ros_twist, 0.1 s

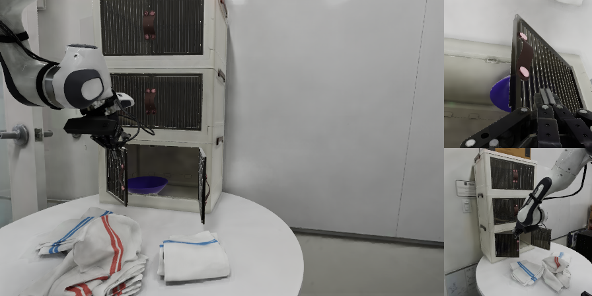R 711 113 226, 49 7 -87, -15 99 0, 0. Camera 47 -354 347, 98 16 -12, 16 -99 3

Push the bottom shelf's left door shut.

twist: {linear: {x: 0.126, y: -0.067, z: 0.000}, angular: {x: 0.01, y: -0.10, z: -0.11}}
gripper: {position: 0.000}
